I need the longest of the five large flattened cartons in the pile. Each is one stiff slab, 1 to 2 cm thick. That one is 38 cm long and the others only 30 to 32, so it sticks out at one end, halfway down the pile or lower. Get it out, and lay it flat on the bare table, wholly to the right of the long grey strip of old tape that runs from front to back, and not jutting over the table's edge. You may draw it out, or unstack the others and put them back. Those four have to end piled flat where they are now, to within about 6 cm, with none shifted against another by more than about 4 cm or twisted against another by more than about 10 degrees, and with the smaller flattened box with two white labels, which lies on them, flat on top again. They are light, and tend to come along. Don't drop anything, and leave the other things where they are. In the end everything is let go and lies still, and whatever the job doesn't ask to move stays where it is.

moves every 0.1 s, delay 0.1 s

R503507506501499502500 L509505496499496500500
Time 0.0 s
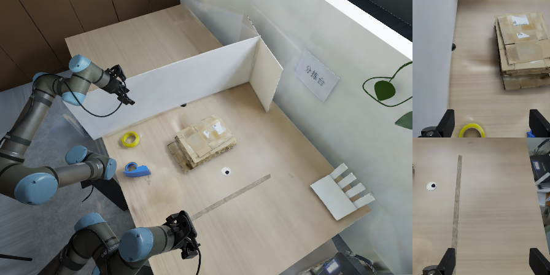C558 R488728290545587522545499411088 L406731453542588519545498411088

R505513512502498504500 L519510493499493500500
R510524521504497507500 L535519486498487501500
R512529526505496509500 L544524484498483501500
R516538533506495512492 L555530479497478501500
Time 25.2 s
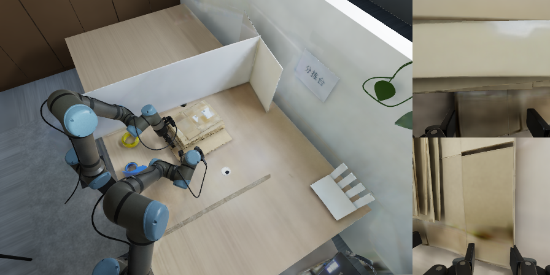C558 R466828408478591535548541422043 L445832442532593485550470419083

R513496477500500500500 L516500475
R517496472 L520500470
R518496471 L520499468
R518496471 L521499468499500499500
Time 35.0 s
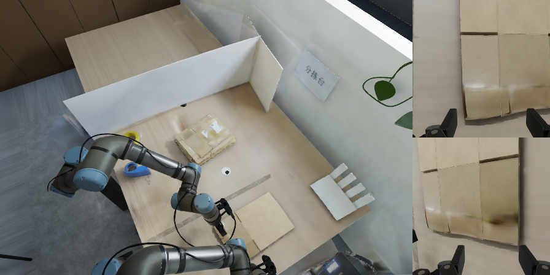C558 R539814273477588541542547422074 L518817313528595488545475414083

R500465499500500499508 L501463502
R500482499500500500506 L501480501
R500491499 L501490501
R500498499 L501498501
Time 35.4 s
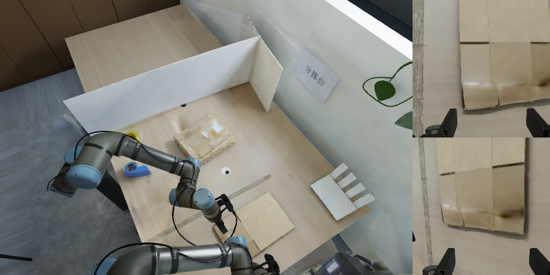C558 R539803273478588541542547422088 L518806314529595488545475414083

L501498501
L501498501
hold
hold
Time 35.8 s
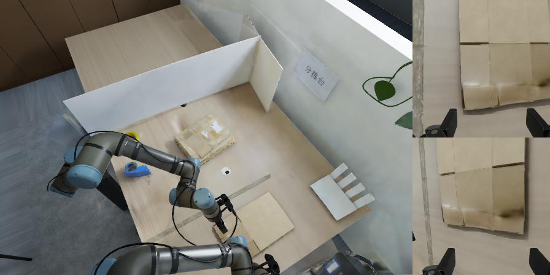C558 R539802273478588541542547422088 L518805314529595488545475414083

hold
hold
hold
hold
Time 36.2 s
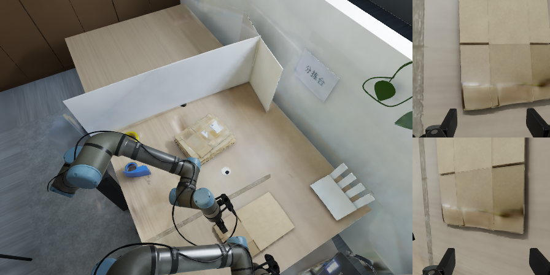C558 R539802273478588541542547422088 L518805314529595488545475414083

hold
hold
hold
hold
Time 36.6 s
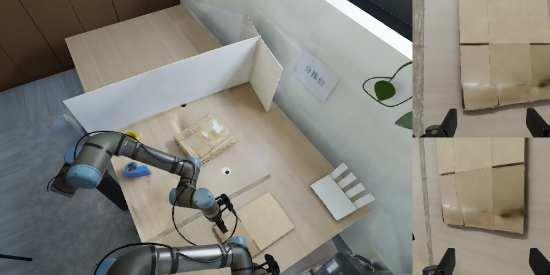C558 R539802273478588541542547422088 L518805314529595488545475414083

done
